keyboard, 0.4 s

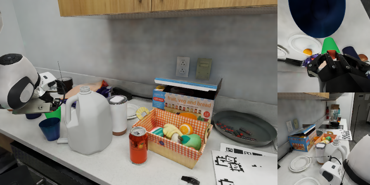R -431 375 702, -7 83 55, -99 -1 -10, 25. Camera 448, 0 38 93, 100 1 0

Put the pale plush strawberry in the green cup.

> x25
